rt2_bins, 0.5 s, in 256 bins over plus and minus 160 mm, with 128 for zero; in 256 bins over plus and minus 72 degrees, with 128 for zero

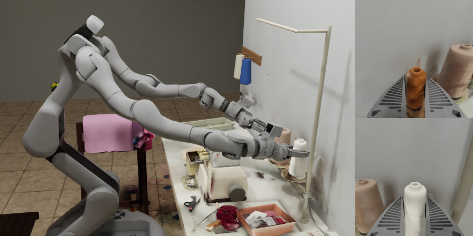R 829 -404 261, 89 36 -27, 38 -93 0, 55. L 812 -134 226, 84 -33 -44, -37 -93 0, 48. Camera 213 -1733 904, 9 93 -34, 100 -10 0

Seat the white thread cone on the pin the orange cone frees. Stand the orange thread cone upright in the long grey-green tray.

0 128 128 128 128 128 128 156 128 128 128 128 128 128 175
